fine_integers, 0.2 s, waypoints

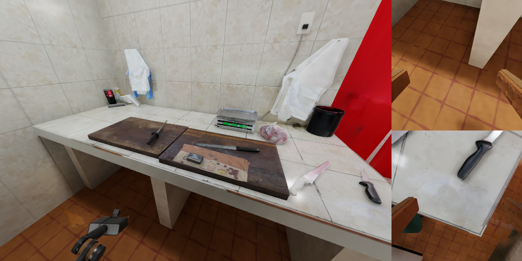R 394 -696 190, 21 -1 -98, -1 -100 1, 72. L 537 425 -298, 73 1 -68, -1 -100 -3, 72. Base. Head 0 26. Camera 94 -2 486, 89 0 -45, 0 -100 0
39434,-69562,19018,31171,-130,3266,7189,53671,42548,-29772,-28603,341,-12383,7200,0,0,0,3,4622

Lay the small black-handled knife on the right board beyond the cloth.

39428,-69570,19023,31169,-140,3282,7188,53646,42556,-29797,-28600,344,-12395,7200,979,124,119,0,4627
